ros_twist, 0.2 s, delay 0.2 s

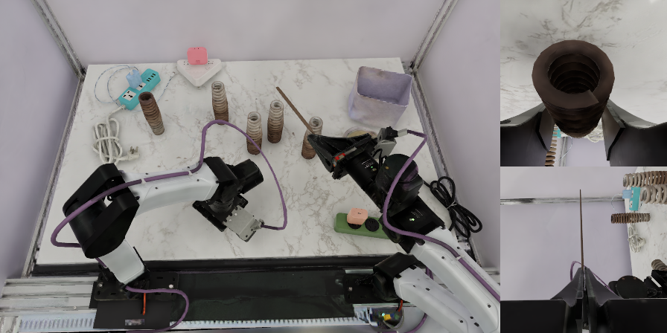R 246 -113 300, 85 53 -2, -2 -1 -100, 3. L 211 135 51, 17 12 -98, -78 62 -5, 47. Camera -184 15 936, 49 1 -87, 2 -100 -1

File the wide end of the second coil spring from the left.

right_twist: {linear: {x: 0.000, y: 0.000, z: 0.000}, angular: {x: 0.00, y: 0.00, z: 0.00}}
right_gripper: {position: 0.000}
left_twist: {linear: {x: 0.002, y: -0.001, z: -0.001}, angular: {x: 0.00, y: 0.01, z: 0.02}}
left_gripper: {position: 0.003}
